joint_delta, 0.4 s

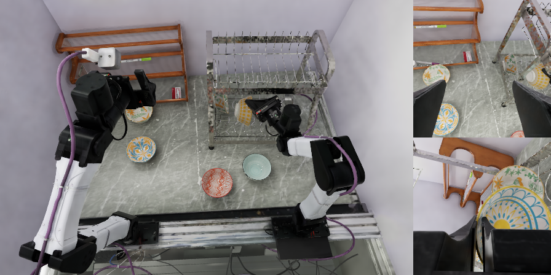R joints 9 98 40 56 -18 70, 443 -155 196, 90 44 -4, 11 -31 -94, 7. L joints -18 65 90 -37 -7 -11, 319 209 448, 96 -21 -19, -18 -97 17, 90. Camera -162 33 973, 50 -2 -86, -4 -100 -1

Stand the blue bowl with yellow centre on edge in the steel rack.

R490531513507466488493
